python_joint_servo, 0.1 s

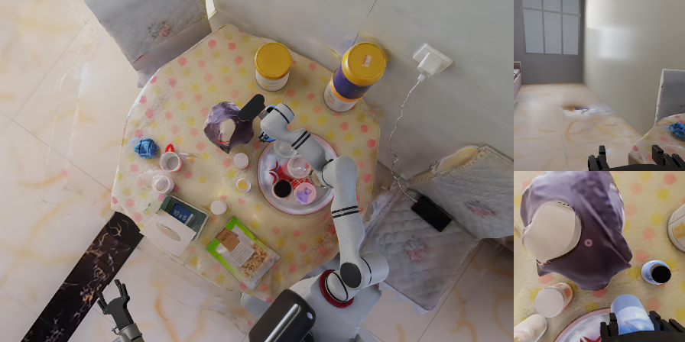R joints 57 69 -108 -34 -108 -89 179, 438 -416 166, 10 -1 -99, -7 -100 0, 47. L joints -11 -119 50 85 110 57 -120, 515 320 213, 92 -28 -28, -28 -96 5, 63. Camera 305 -203 1534, 6 -6 -100, -78 -63 -1
right.servo_j([0.995, 1.199, -1.892, -0.595, -1.892, -1.558, 3.121])
right.gripper.move(0.047)
left.servo_j([-0.190, -2.069, 0.869, 1.486, 1.927, 0.992, -2.088])
left.gripper.move(0.063)

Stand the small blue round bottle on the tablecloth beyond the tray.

right.servo_j([0.930, 1.218, -1.886, -0.593, -1.914, -1.458, 3.192])
right.gripper.move(0.001)
